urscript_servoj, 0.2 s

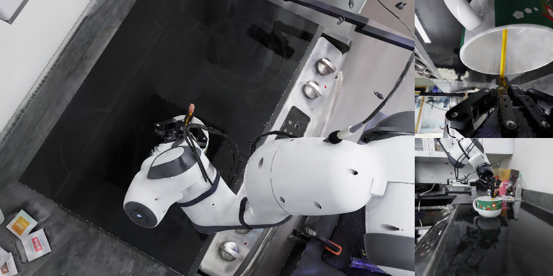R joints 19 28 -2 -111 -58 116 133, 607 9 114, 15 -75 -64, 98 21 -1, 6. Camera 411 268 1152, 12 -22 -97, -88 -48 0
servoj([0.3295, 0.4968, -0.0288, -1.9339, -1.0129, 2.0317, 2.3199])
rq_move(237)

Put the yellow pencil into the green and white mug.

servoj([0.3269, 0.4944, -0.0299, -1.9393, -1.0096, 2.0447, 2.3171])
rq_move(255)
